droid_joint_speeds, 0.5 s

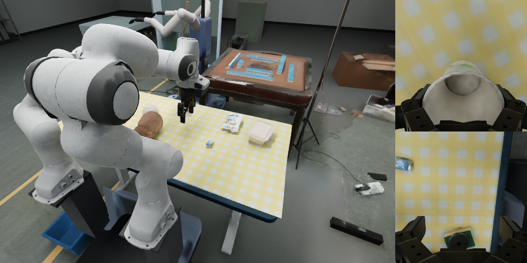R joints 0 -40 -1 -155 0 112 44, 321 -255 292, -5 2 -100, -100 0 5, 85. L joints -20 42 -14 -82 12 122 -51, 625 -118 134, 1 0 -100, -51 -86 -1, 67. Camera -395 -589 825, 73 29 -62, 37 -93 0

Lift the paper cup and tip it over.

[0.00, 0.00, 0.00, 0.00, 0.00, 0.00, 0.00, 0.00, -0.01, 0.00, 0.01, 0.00, -0.01, 0.00, 0.00, 0.21]
